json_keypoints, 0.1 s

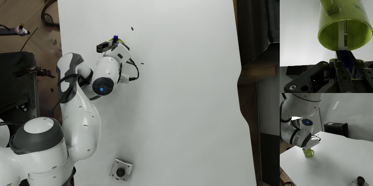R 484 335 121, 11 61 -78, -99 17 0, 15. Camera 572 21 1421, -1 7 -100, 100 -10 -1
{"arm": {"points": [470.8, 261.3, 215.2, 500.7, 331.7, 121.1, 466.5, 337.6, 121.1]}}

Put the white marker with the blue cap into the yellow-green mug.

{"arm": {"points": [471.3, 263.3, 214.0, 494.2, 334.7, 119.8, 474.4, 338.2, 119.8]}}
